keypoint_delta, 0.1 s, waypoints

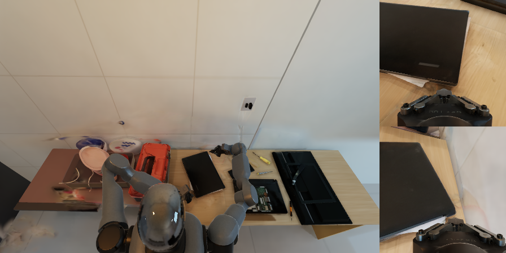R 206 1229 823, -59 71 39, 18 -35 92, 0. L 60 1247 461, 47 82 33, 51 4 -86, 0. Camera 1269, 2 74 67, 100 -3 0

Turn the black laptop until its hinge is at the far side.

R500504502501500501501500501 L498500500499500501499500501
